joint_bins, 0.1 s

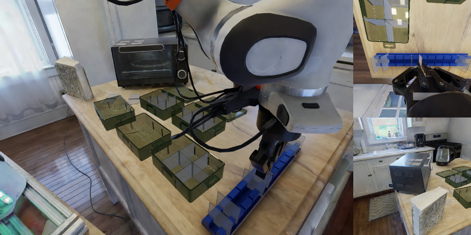R joints -72 35 14 -100 -10 132 55, 343 -570 55, 1 1 -100, 96 -29 0, 13. Camera 9 -560 384, 71 45 -54, 52 -85 -4

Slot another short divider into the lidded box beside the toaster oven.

128 128 128 128 128 128 128 0
